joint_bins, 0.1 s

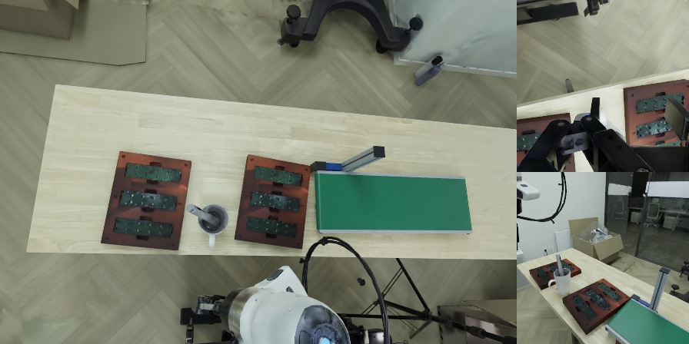R joints 11 -31 8 -158 24 127 15, 323 165 335, -6 26 -96, 21 95 24, 66. Camera 454 204 1004, 20 -18 -96, -3 -98 18

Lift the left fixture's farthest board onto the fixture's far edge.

130 139 130 136 125 132 122 136
